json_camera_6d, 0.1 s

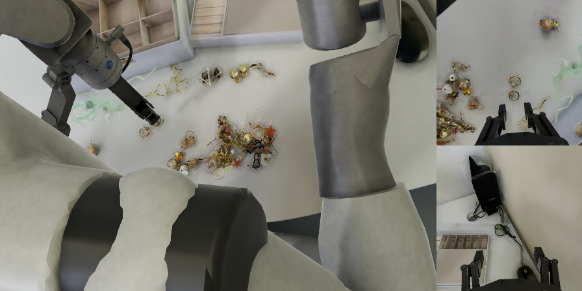R 156 -278 713, 23 -58 78, 94 -6 -32, 72. L -116 -53 935, 31 35 88, -66 -59 47, 28. Camera 813, -31 -35 -88
{"right": {"position": [0.156, -0.278, 0.713], "rotation": [-0.236, -0.809, -0.538, 0.945, -0.062, -0.322], "gripper": 0.072}, "left": {"position": [-0.116, -0.053, 0.935], "rotation": [-0.685, 0.727, -0.043, -0.658, -0.592, 0.465], "gripper": 0.028}}

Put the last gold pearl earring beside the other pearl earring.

{"right": {"position": [0.156, -0.278, 0.713], "rotation": [-0.236, -0.809, -0.538, 0.945, -0.062, -0.322], "gripper": 0.072}, "left": {"position": [-0.109, -0.047, 0.929], "rotation": [-0.724, 0.690, -0.014, -0.615, -0.635, 0.467], "gripper": 0.021}}
